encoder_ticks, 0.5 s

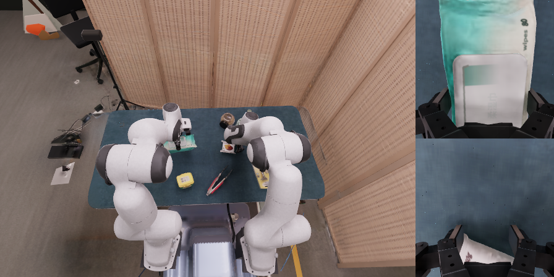R joints 8 30 0 -123 13 152 34, 555 -159 21, -2 10 -99, -99 -14 0, 52. L joints 3 7 -7 -137 1 144 26, 498 213 136, 0 -1 -100, -97 -24 0, 79. Camera -147 33 1242, 53 0 -85, 4 -100 2
2144,2388,2049,647,2192,3781,2437,52,2086,2124,1965,485,2061,3688,2343,79

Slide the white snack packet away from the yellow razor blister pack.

2145,2384,2051,640,2193,3783,2436,52,2086,2125,1964,485,2061,3688,2343,39
